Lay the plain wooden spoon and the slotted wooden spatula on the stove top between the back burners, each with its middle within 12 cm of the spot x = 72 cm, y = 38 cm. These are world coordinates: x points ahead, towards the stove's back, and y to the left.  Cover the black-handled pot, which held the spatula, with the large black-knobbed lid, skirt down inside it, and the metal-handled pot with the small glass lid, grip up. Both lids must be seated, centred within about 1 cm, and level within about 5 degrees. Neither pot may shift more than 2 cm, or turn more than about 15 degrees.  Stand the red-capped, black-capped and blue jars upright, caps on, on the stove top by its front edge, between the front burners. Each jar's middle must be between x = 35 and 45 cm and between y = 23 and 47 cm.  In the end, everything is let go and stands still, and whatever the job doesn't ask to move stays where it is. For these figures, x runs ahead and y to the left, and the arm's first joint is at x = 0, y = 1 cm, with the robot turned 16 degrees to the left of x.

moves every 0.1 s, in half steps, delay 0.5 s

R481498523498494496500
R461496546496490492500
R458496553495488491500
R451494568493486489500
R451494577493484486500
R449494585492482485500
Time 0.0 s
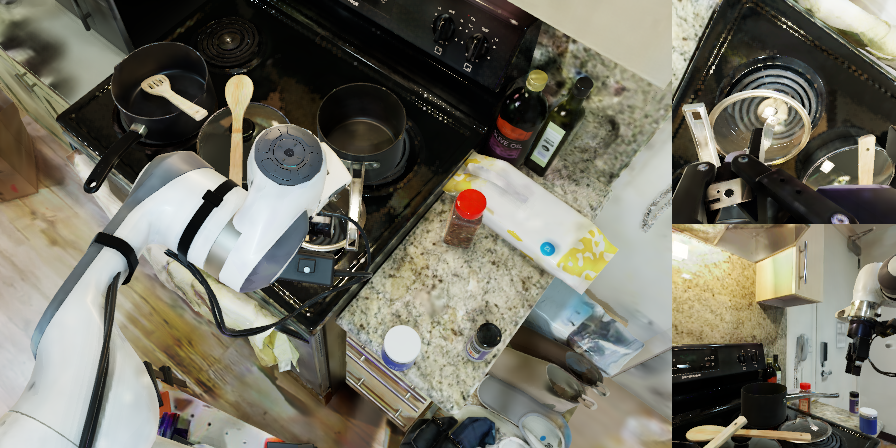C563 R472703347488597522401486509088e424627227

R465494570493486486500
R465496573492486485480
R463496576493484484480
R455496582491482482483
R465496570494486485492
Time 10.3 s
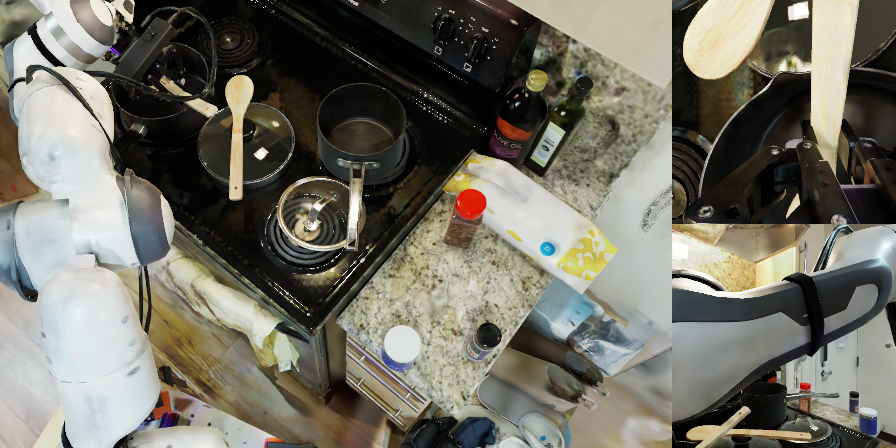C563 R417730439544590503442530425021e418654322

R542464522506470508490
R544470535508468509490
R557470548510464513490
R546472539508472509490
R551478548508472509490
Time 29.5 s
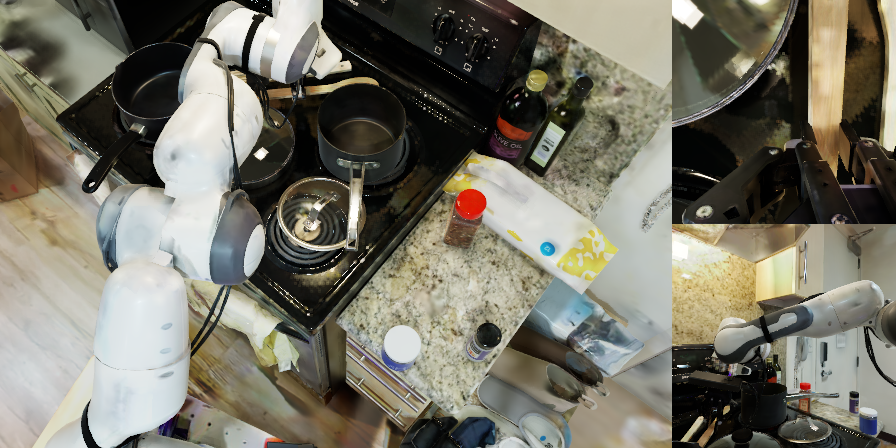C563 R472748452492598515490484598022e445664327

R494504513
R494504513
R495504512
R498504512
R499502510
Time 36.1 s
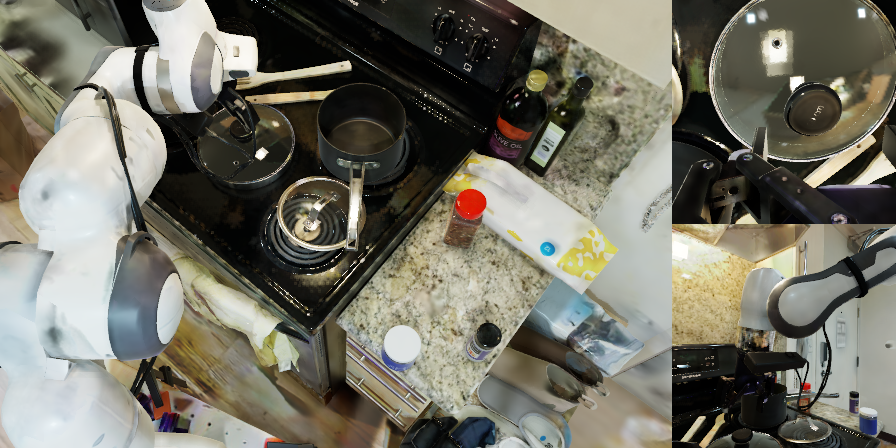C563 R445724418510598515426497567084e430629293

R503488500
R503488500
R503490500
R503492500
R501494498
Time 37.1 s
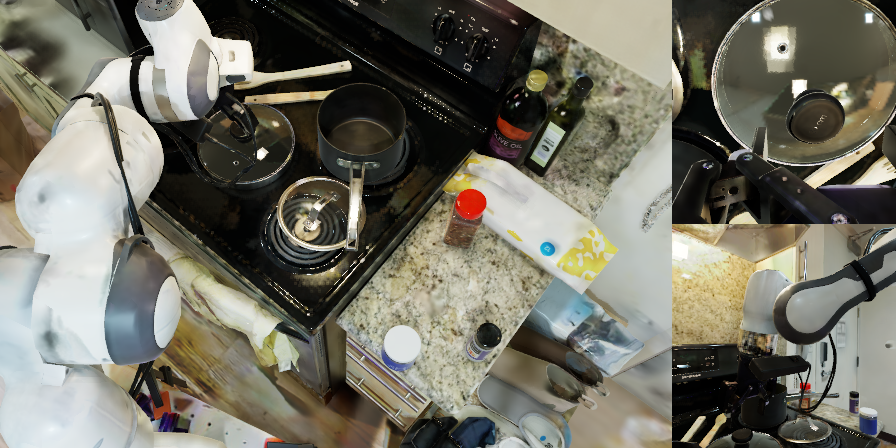C563 R444725417512598516423499564084e430629291

R504540508
R505552512
R507550516
R509546521
R510540522
R512536520
R513532519
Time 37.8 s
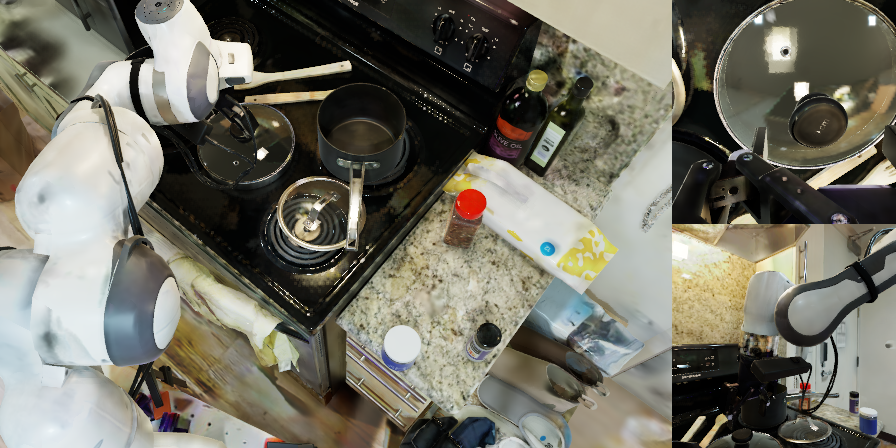C563 R444728416512598515423500563084e430629292

R513530519
R513528519
R511526517
R513524516
R511520515
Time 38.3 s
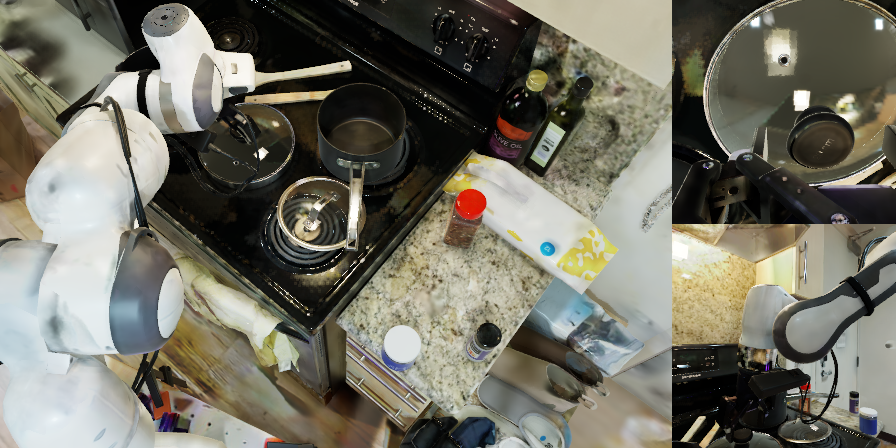C563 R444734417512598515422500563084e430630295

R511516515
R511514515503502500460
R511512515503502500460
R511512512501502498460
R511510512500502500460
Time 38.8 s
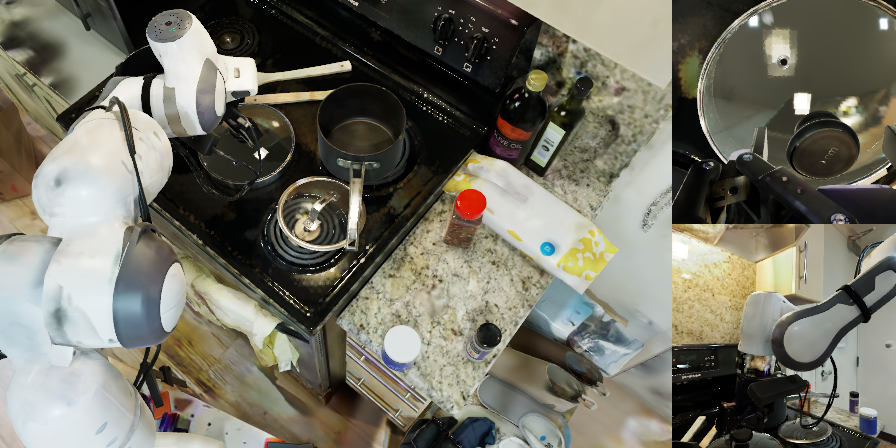C563 R445737418512598515422500563084e430631296

R508510512500502500460
R507506511500502500460
R505506509500502500460
R505506509500502500460
R502506507
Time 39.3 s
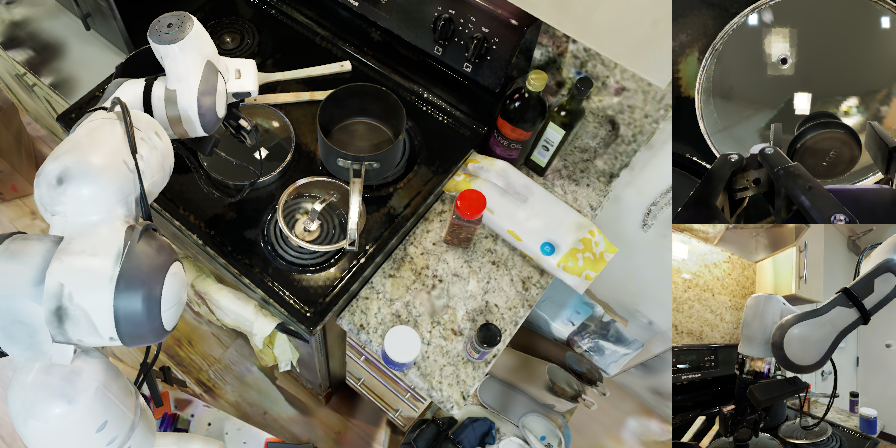C563 R445738418512598516422500563058e430631297

R500506506
R499506502
R497506500
R498506499
R497506497
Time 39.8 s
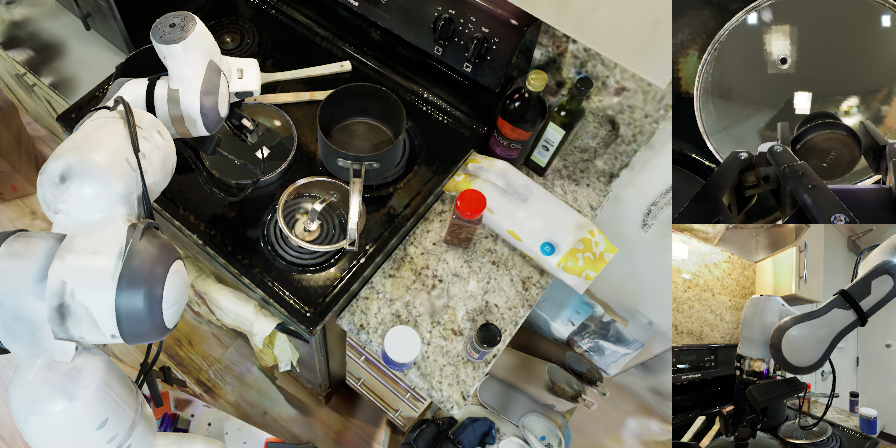C563 R446738419513598516422500563053e431632297

R497506497
R497506497
R497506497
R497506497
R497506497
R497506497
R506488492
R516468484
R524436478499500502490
R528404473499496502490
R518358473499492502490
R505320475499490502490
R492346478500492503490
R468346489499490504490
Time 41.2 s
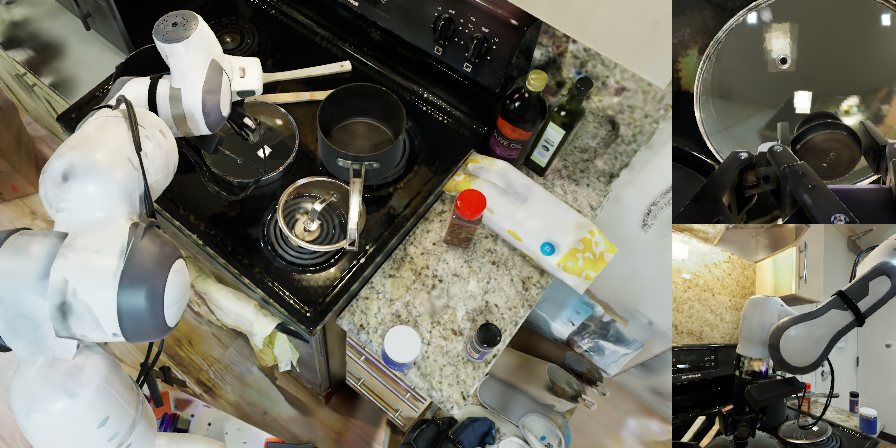C563 R447738420513598516423500564053e431632297

R446350499499488504490
R413358523498488506490
R384364541498486506490
R405398532498490506490
R409426536498492506490
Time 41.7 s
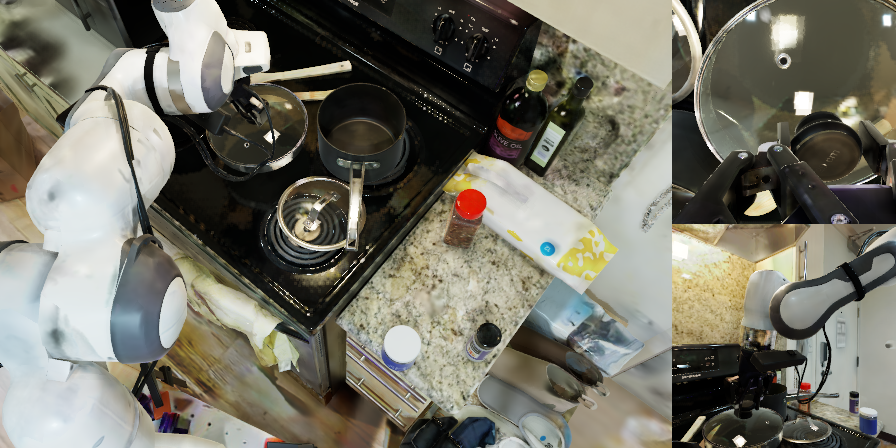C563 R452719419514598516422501562053e431629292

R417448540498494506490
R413454544498494506490
R426456535499496504490
R421456538
R418458538497496503490
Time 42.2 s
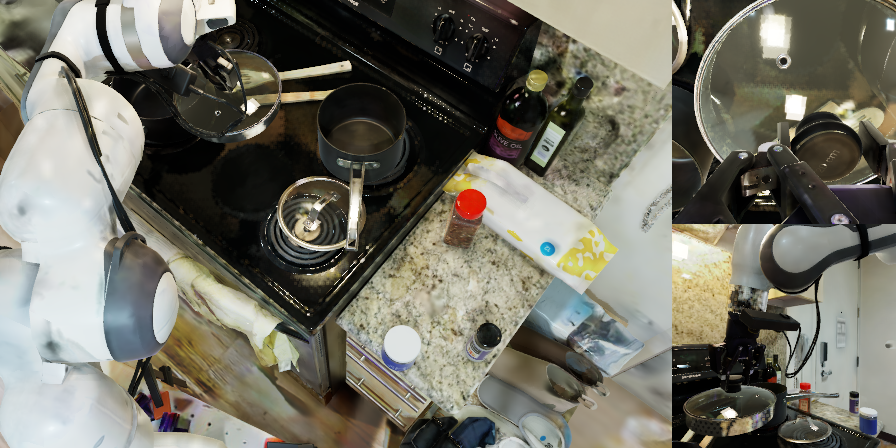C563 R438702424513598517418501557053e429630293

R410458542497494503490
R425460533
R422468537
R424476538499496502490
R420480540
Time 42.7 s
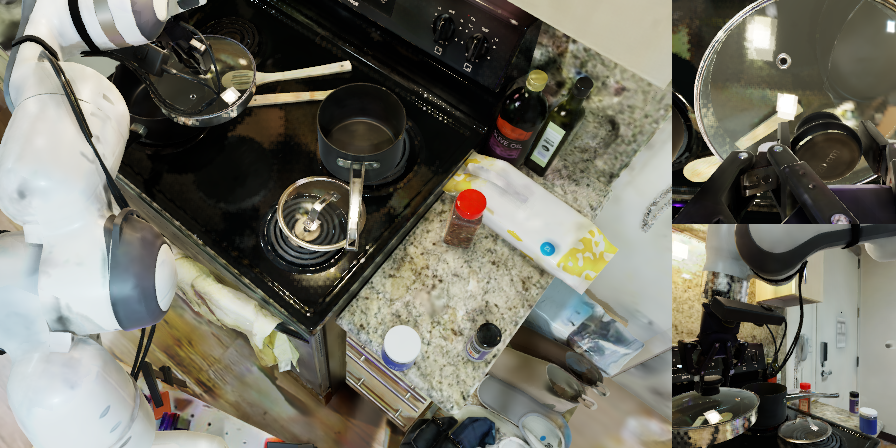C563 R426701432511598517416501554053e426634301

R433476533500496500490
R443482528
R454484521501496498490
R462484515
R465482510
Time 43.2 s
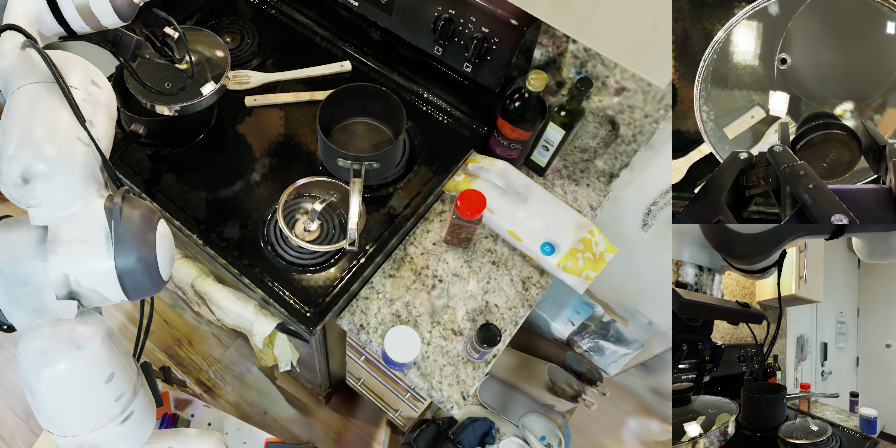C563 R413703440509598516414500552053e423640309

R471474507
R476472503
R479472500
R482472500
R482474500
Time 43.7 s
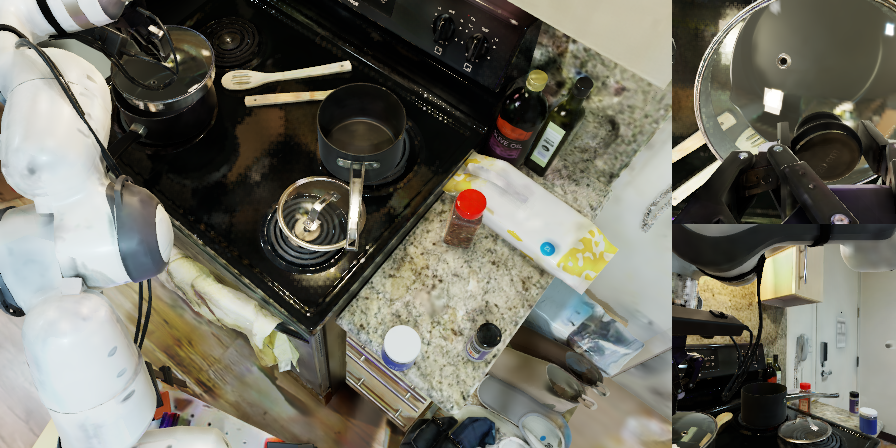C563 R405708445509598516413500550053e420646315

R482474500
R482474500503498500490
R483474501
R483474501
R483474501
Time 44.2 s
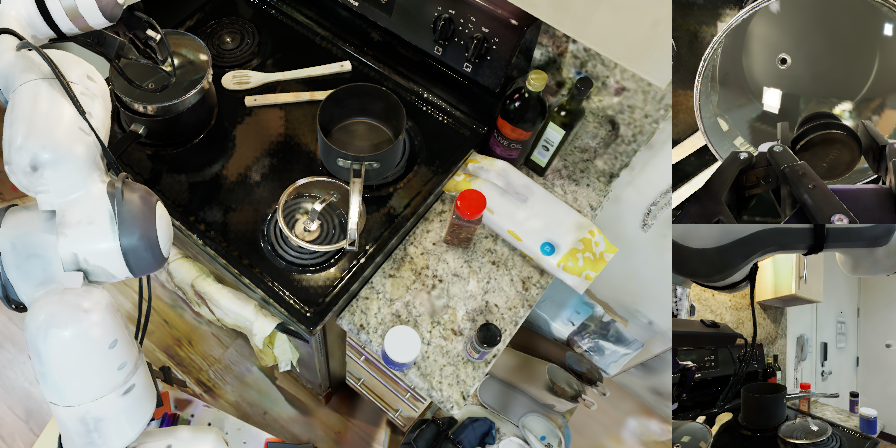C563 R404711446509598515414500550053e419648317

R483474501
R483474501
R484474500
R490474499
R497480497
R502486494
R506494492
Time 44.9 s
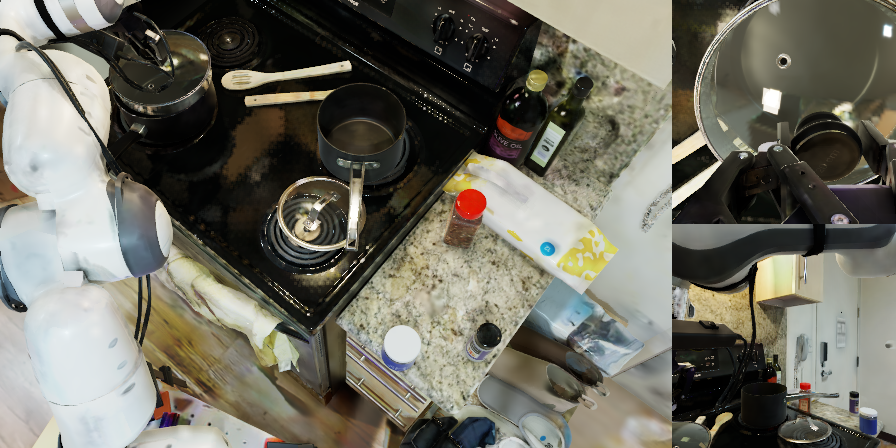C563 R403711446509598515413500550053e419648317

R506498490
R505500491
R505500494
R504498495
R504498495
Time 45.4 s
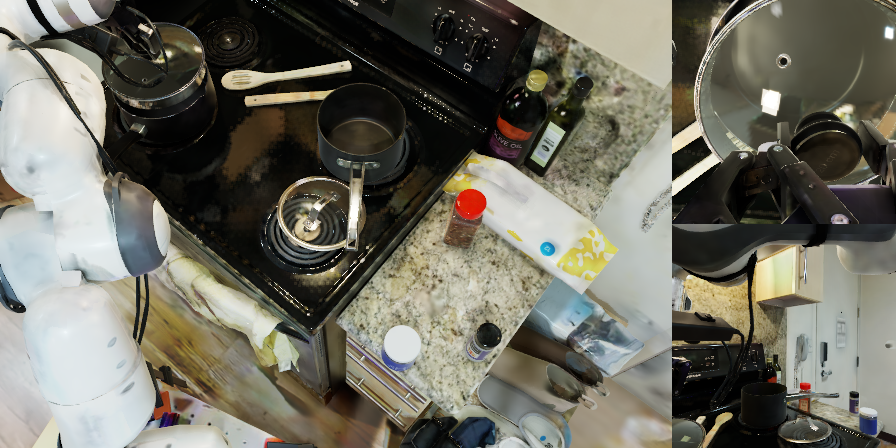C563 R401708447509598517413499549053e418648317

R503498497
R499498492
R496496486
R496498486
R496500486
R496504486
R495506488
R496506489
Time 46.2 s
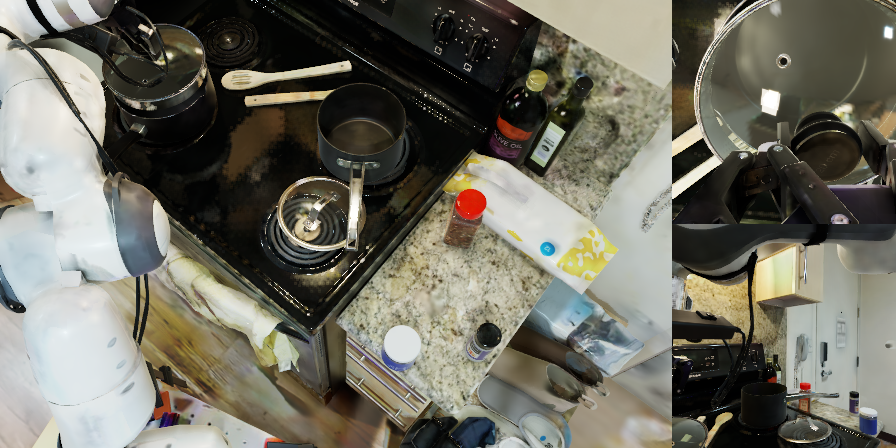C563 R401708446509598516413500549053e418648317

R495504493
R495502496
R496500499
R497500503
R498500506
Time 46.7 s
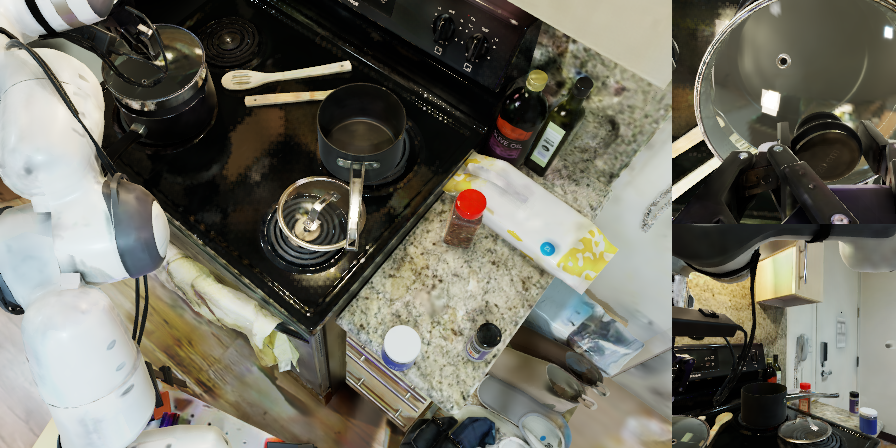C563 R401708445509598516413500550053e418647316

R499500507
R499500507
R500500506
hold
hold
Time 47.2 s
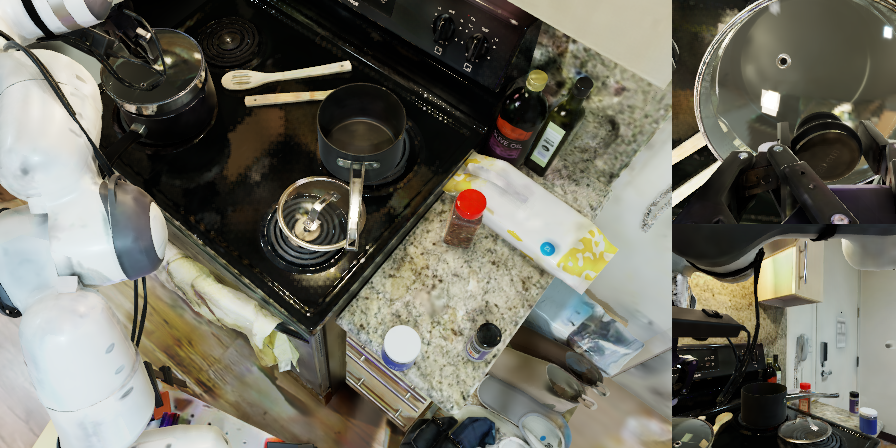C563 R401708443510598515413501550053e418646315

hold
R500506506
R501512508
R501520508
R501528508
R501534508
R501536508
R502536510
R504536508
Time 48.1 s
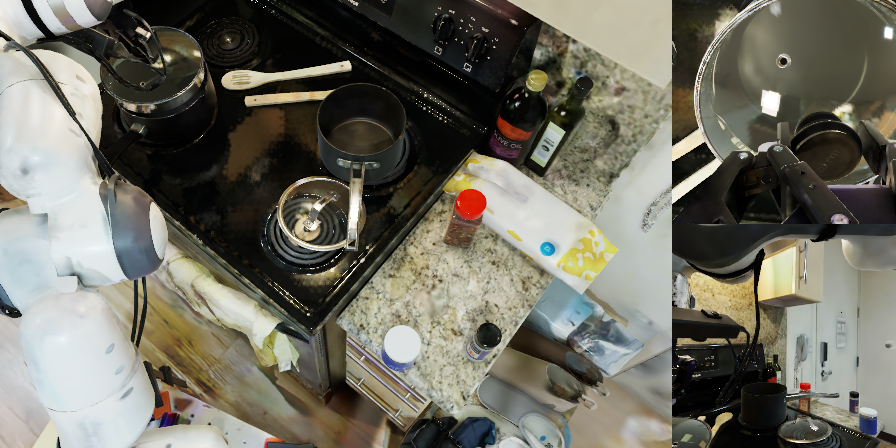C563 R401708444509598516413500549053e418646315

R505536507
R505542504
R504544501
R500540503
R500532503
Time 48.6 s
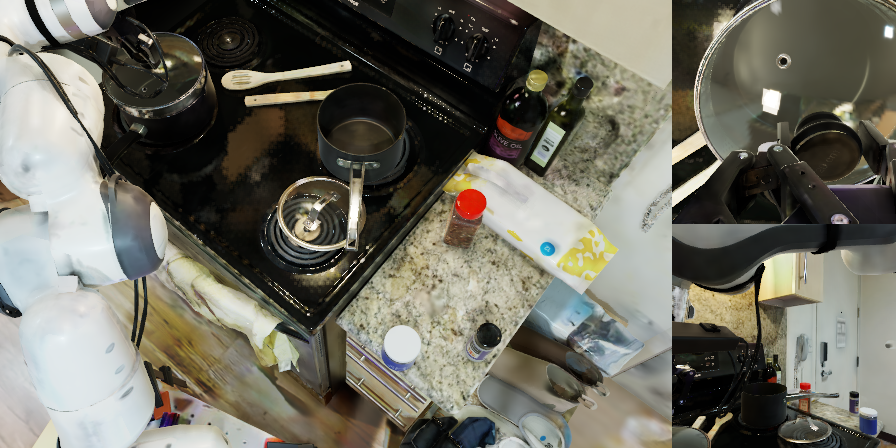C563 R400712445509598517413499549053e418646315

R502526504
R502518504
R502512504
R502510504
R502508504
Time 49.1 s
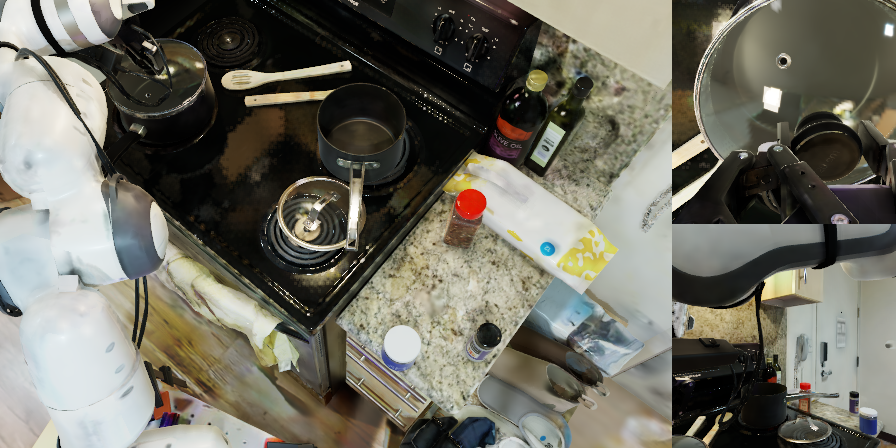C563 R400717445509598517413500549053e418647316

R502508504
R502508504
R502508504
R502508504
R502506504
R500506503
R500504503
R500504503
R500504503
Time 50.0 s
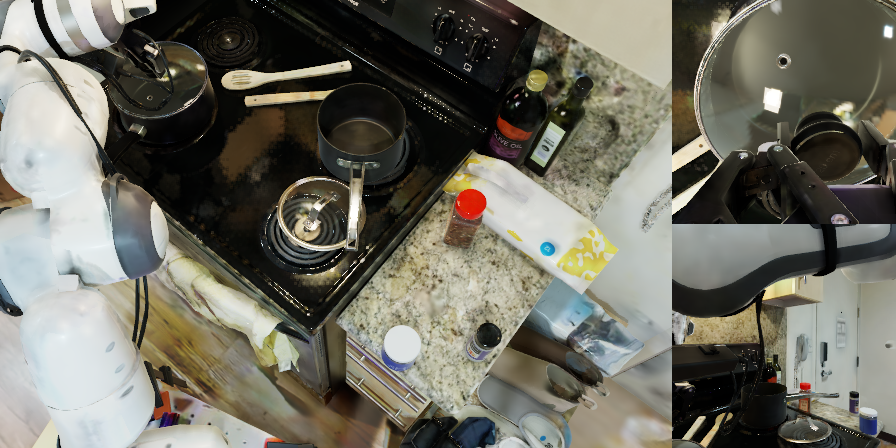C563 R401719445509598517413500549053e418647316

R500504503
R500504503
R500504503
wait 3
R500504497
R500504497
R500504497499498502527
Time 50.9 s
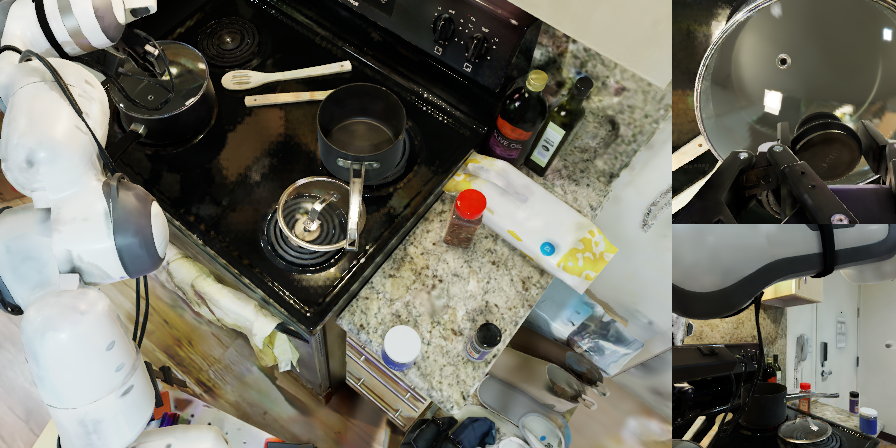C563 R401719445509598517413500550053e418647316

R500504497499498502527
R500504497499498502527
R500500497499498502520
R497492497499498502511
R496486499
R497488497
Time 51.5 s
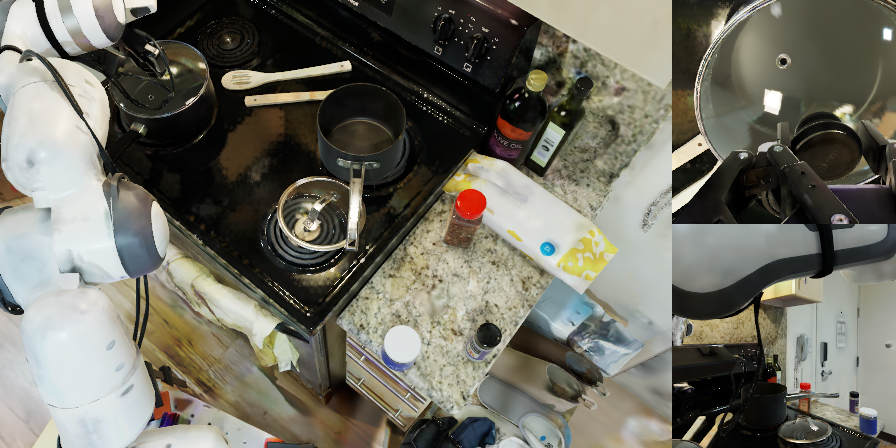C563 R401720446509598517413500550060e418647316

R497492495
R496496492
R496498492
R496500492
R497500495
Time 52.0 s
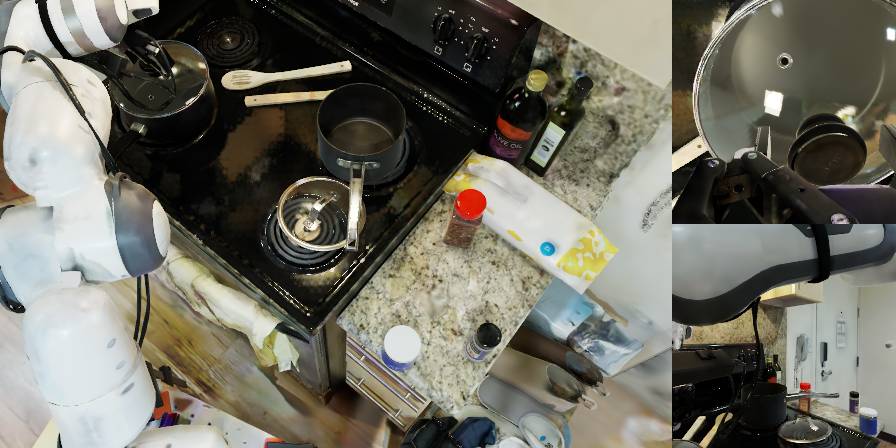C563 R401720446509598517413500549079e418648317

R498500496
hold
R507466485
R514434470
R534424453500502497495
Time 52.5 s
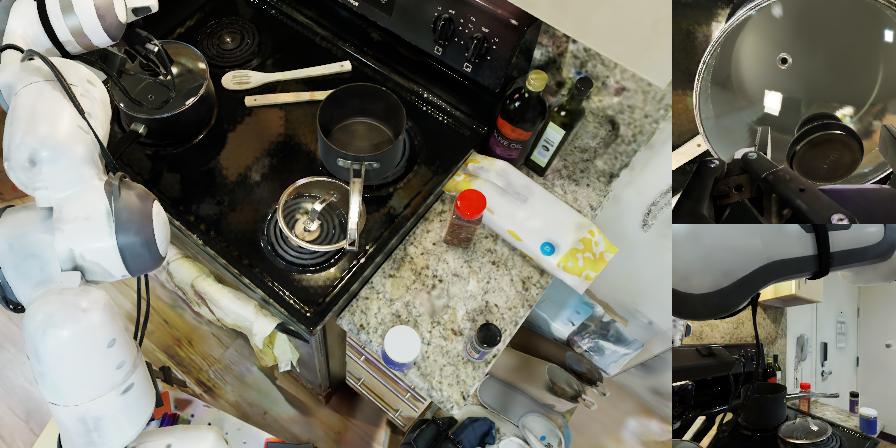C563 R401720446509598516413500549079e418648317

R550428438498502496495
R562446427497504495500
R554472436497502495500
R559492432497502495480
R568504429498504493480
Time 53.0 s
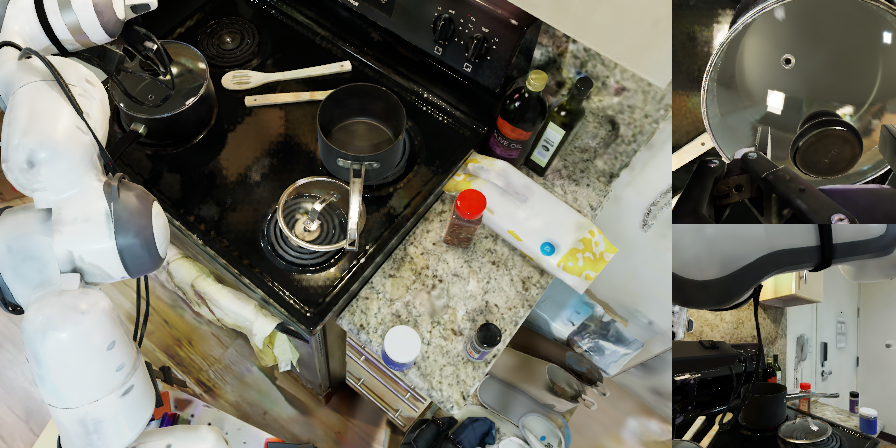C563 R402714444509598516413500549078e419646315

R577508424496504492484
R564506436498502493493
R568506437501502493486
R571510437502502491485
R581514432502502491487
